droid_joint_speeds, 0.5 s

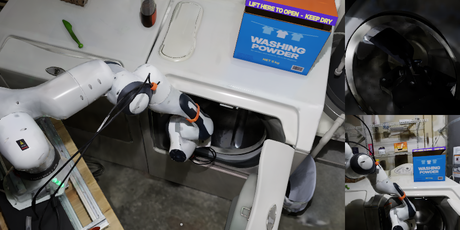R joints 6 92 -15 -74 143 126 -128, 670 5 -343, 73 44 -53, -24 88 40, 13. Camera 110 -576 1113, 27 40 -87, 83 -56 0

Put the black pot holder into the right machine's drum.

[-0.05, 0.11, 0.08, 0.19, -0.11, 0.15, 0.07, 0.99]
